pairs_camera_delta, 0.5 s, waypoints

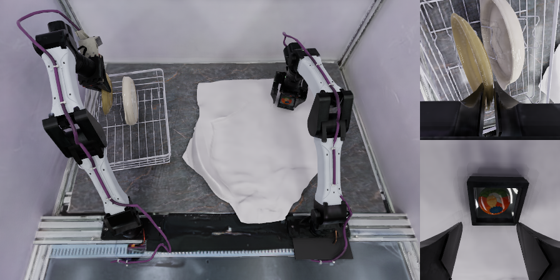R 311 -159 1060, 9 31 95, 96 22 -16, 82. L -353 -176 875, 23 9 97, 97 -10 -22, 9. Camera 890, -1 -49 -87

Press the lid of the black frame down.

R: position x=+11 y=-10 z=+22 rotation rx=+3.9 ry=+0.8 rz=+0.0 grip=+1 | L: position x=+0 y=-8 z=-9 rotation rx=+1.4 ry=-0.9 rz=+0.3 grip=-9
